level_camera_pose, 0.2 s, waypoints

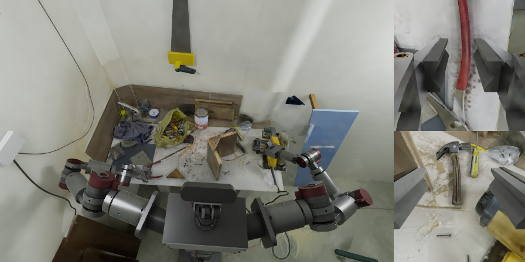R 390 1217 662, -40 65 65, 85 0 53, 59. L -336 1401 515, 13 97 22, -5 23 -97, 25. Camera 1441, -1 85 53, 100 1 0
R598804416460565565585500553059 L416850379513597522495523403025

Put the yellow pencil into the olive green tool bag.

R598805416461565565585500552060 L422844384518595524507523403035
